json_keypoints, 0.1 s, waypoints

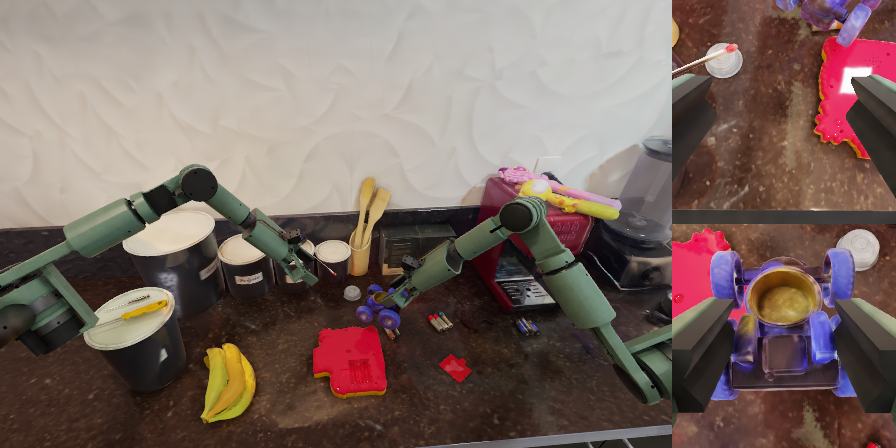R 658 -134 144, 27 55 -79, 90 -44 0, 47. L 696 57 188, 11 -62 -78, -98 -18 1, 63. Base. Camera 98 -2 690, 85 0 -53, -1 -100 -1
{"right": {"points": [625.2, -200.0, 239.3, 627.5, -119.3, 144.3, 687.9, -149.3, 144.3]}, "left": {"points": [683.5, 132.1, 281.5, 655.3, 50.2, 188.7, 736.9, 64.8, 188.0]}, "base": [0.0, 0.0, 0.000]}

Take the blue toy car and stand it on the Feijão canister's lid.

{"right": {"points": [612.1, -165.4, 239.0, 619.0, -90.3, 144.9, 641.2, -95.9, 144.9]}, "left": {"points": [644.2, 108.8, 281.6, 609.8, 28.5, 189.5, 691.8, 35.6, 189.6]}, "base": [0.0, 0.0, -0.001]}
